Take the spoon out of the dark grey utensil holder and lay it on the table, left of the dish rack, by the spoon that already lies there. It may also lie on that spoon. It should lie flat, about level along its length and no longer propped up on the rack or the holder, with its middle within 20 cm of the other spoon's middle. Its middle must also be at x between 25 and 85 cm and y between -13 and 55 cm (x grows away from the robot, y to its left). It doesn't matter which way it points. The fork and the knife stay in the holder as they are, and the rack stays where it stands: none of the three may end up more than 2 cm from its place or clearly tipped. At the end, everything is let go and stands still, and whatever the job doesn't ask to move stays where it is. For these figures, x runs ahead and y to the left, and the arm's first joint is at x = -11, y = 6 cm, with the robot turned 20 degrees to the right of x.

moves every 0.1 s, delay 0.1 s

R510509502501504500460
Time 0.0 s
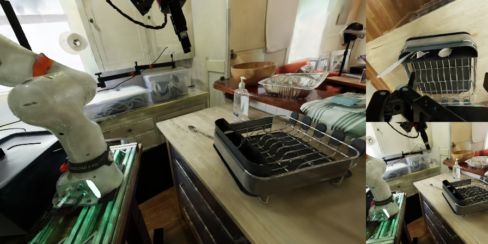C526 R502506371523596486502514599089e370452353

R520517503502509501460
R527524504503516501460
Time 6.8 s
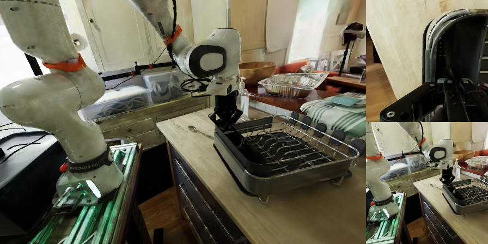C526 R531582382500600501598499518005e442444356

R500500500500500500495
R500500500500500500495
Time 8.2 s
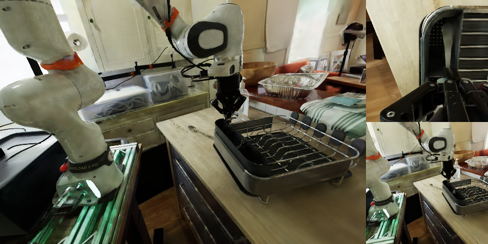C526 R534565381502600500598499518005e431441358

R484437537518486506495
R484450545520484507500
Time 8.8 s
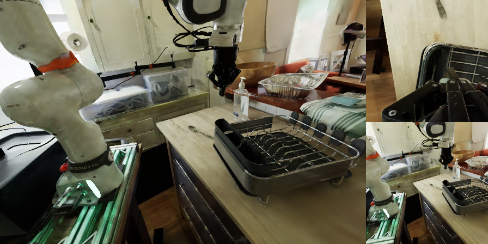C526 R530545393495598517594499533000e422439360

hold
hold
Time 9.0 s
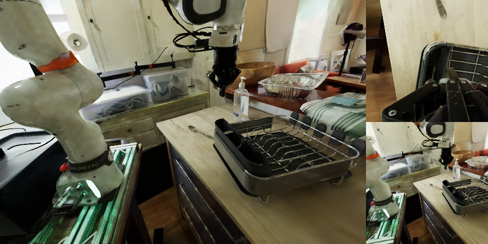C526 R530546392496599516595499533000e422439360

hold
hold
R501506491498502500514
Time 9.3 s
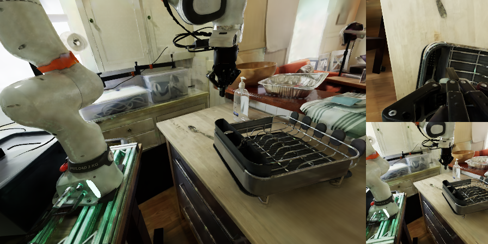C526 R530546392496599516595499533000e422439360

R503513481496503499514
R504524471493506499511
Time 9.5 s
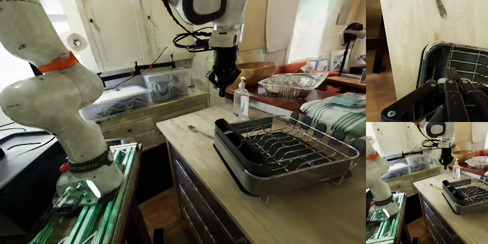C526 R530546392496599516595499532008e422439360

R504532467491508498500
R504532470491509498500
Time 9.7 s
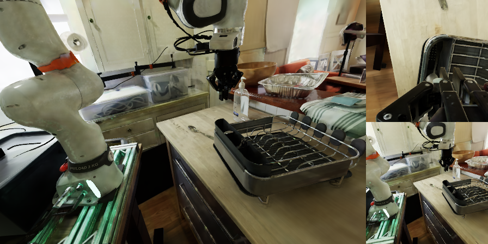C526 R531549387497599512595499530014e423440360

R503530477492508498500
R502526483493507499500
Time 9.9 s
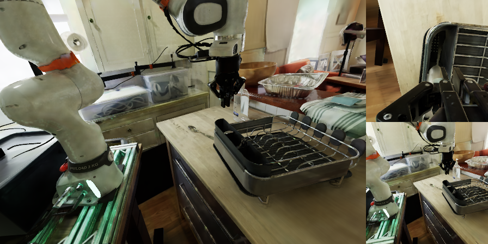C526 R532554383498600508597500526014e425440359

R502522488494506499500
R501519490495505499500
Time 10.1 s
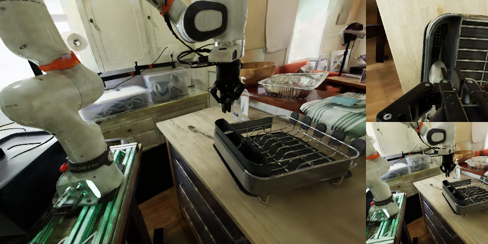C526 R532558380499600505597500523014e426440359

R501514493497503499500
R501512495498502499500
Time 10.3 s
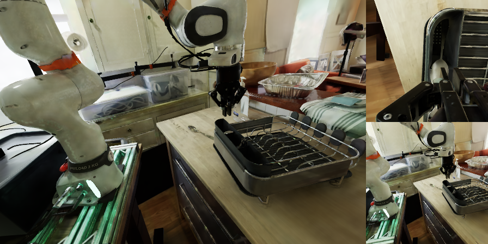C526 R532561379499600503598500521014e428440359

R501511496
R501511496
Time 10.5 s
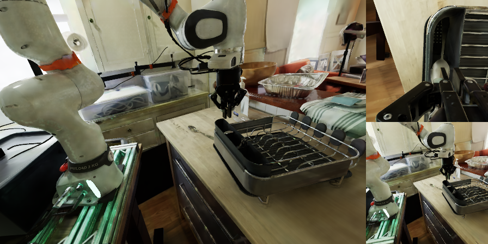C526 R532562379500600502598500521014e429440358

R501511497
R501511497
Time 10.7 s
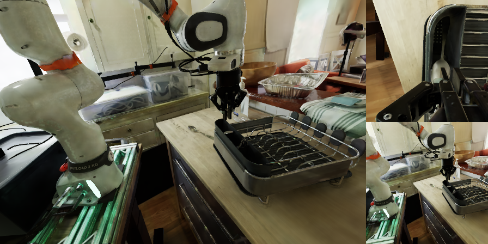C526 R532563379500600502598500521014e429440358

R501510497
R501507498
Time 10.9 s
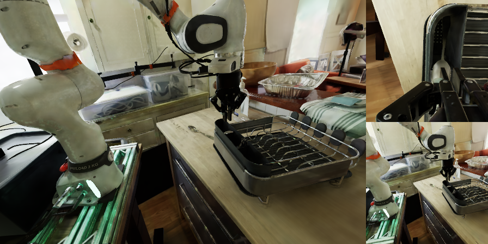C526 R532565378500600502598500521014e430440358

R501505498
R501502498
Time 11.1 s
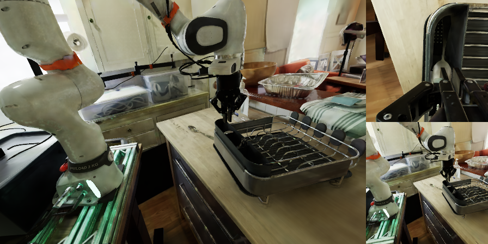C526 R532566378500600502598500521014e431441358

R500501498
R500501498
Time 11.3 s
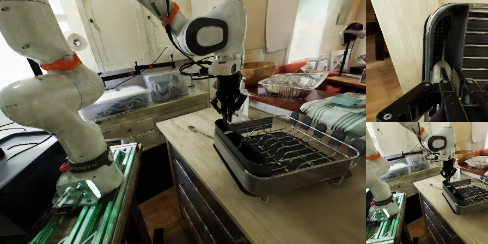C526 R532566378500600502598500521014e431441358

R500501498
R500501498
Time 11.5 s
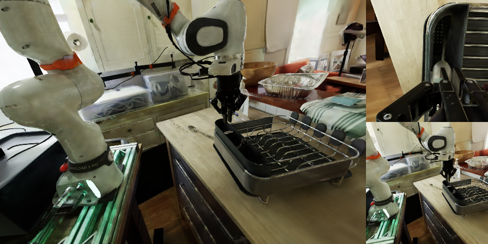C526 R532566378500600502598500520014e431441358

hold
hold
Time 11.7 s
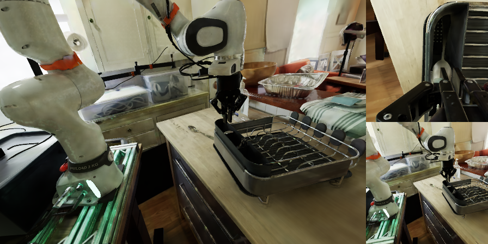C526 R532566378500600502598500520014e431441358

hold
hold
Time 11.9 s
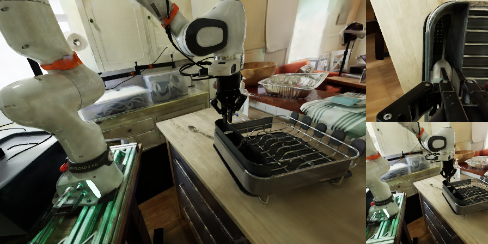C526 R532566378500600501598500520014e431441358

hold
R499507506499501500500
R498514512
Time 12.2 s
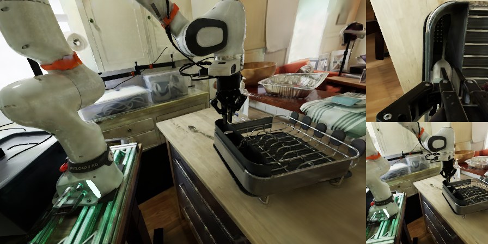C526 R532566378500600501598500520014e431441358

R498523514498501500500
R498528513
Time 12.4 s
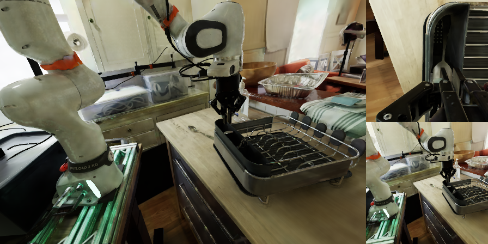C526 R532568379501600500598499519014e432441358

R499523509
R500521506
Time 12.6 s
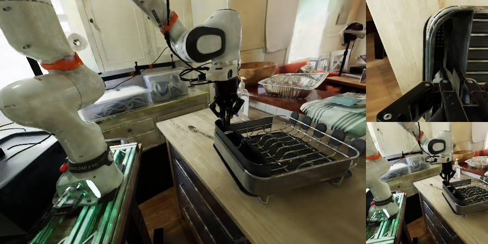C526 R531572381501600499598499519014e434441358

R501518504
R502516503
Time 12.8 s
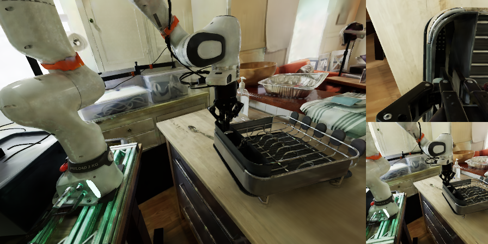C526 R531575381501600499598500519014e436442357

R501515503
R500514502
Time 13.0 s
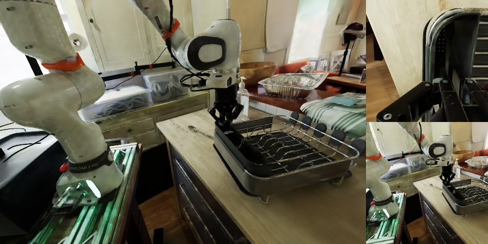C526 R532577381501600499598499519014e438442357

R500513502
R500510501
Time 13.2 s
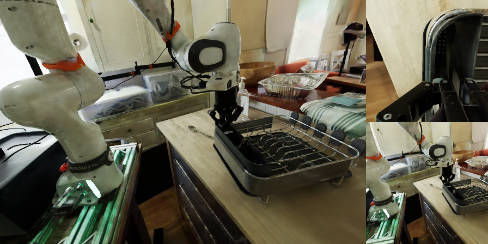C526 R532579382501600499598499519014e440443357

R500510501
R500511500
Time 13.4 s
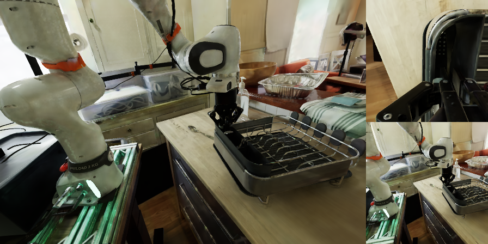C526 R532580382501600499598499519014e441443356

R500509500
R500507500
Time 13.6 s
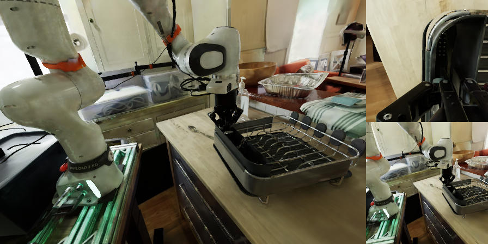C526 R532581382501600499598499519014e441443356

R500504499
R500503499
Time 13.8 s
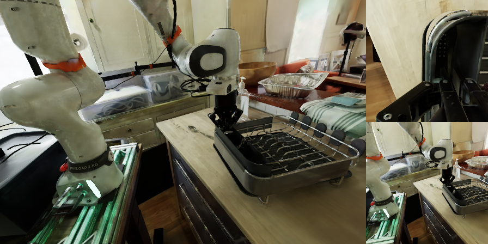C526 R532582382501600499598499519014e442444356

R500502499
hold
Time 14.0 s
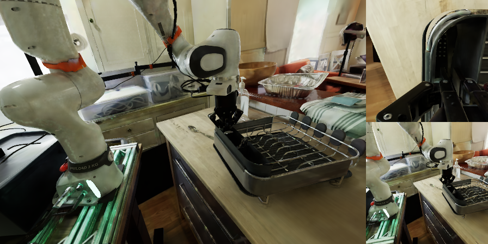C526 R532582382501600500598499519014e442444356

hold
hold
